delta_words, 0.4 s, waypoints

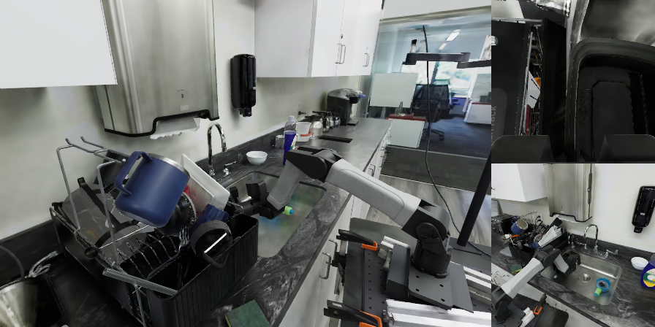R -102 471 658, -93 12 -34, 9 99 11, 11. Camera 620, 0 35 94, 100 1 0

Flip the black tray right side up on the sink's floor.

R up 1 near 8 tipnear 2 ccw 2 close 11
